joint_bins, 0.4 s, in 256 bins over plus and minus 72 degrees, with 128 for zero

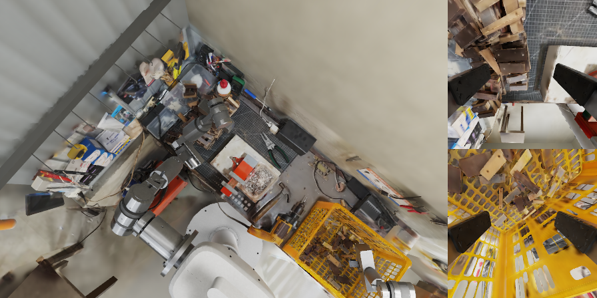R joints 143 -47 -112 -115 63 125 -97, 401 -434 163, 27 0 -96, 64 75 18, 94. L joints -124 -85 108 -111 -22 140 -30, 475 420 170, -1 0 -100, -1 -100 0, 94. Camera 235 189 1533, 12 10 -99, 62 -78 0

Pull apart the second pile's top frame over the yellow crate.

128 128 128 127 128 128 129 255 130 132 125 127 123 127 116 254
